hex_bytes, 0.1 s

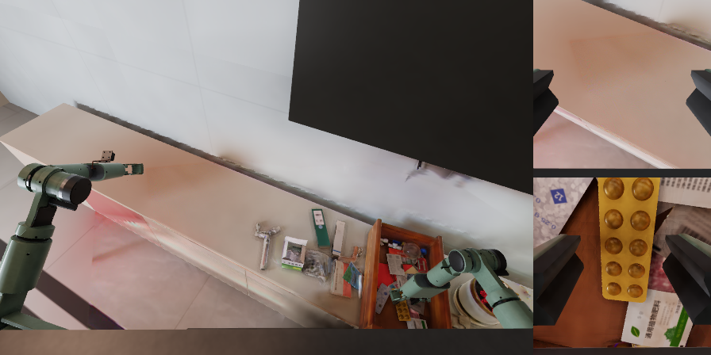R 488 937 254, 0 100 -1, 100 0 -2, 50. L -442 609 564, 2 69 72, 100 -2 0, 75. Base. Camera 1000, 1 75 66, 100 -1 0

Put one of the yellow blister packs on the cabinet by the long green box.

8098068118008008004F2800800800800800800000800800800
